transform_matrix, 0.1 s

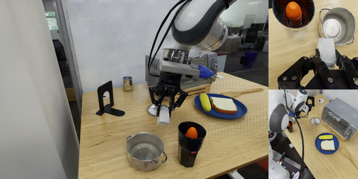R 542 184 126, -8 32 -94, 70 69 18, 36. Camera 304 548 417, 66 -63 -42, -70 -72 -3
matrix: -0.711 0.699 -0.077 0.542 0.646 0.692 0.323 0.184 0.279 0.180 -0.943 0.126; gripper: 0.036

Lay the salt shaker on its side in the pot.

matrix: -0.594 0.790 -0.156 0.550 0.722 0.608 0.331 0.230 0.356 0.084 -0.931 0.118; gripper: 0.000
